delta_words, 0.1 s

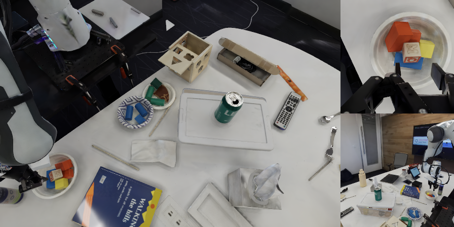R -399 605 97, -1 100 0, 44 1 -90, 48. Camera 728, 1 89 45, 100 -1 0

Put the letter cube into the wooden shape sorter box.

R down 15 near 4 tipaway 0 open 1
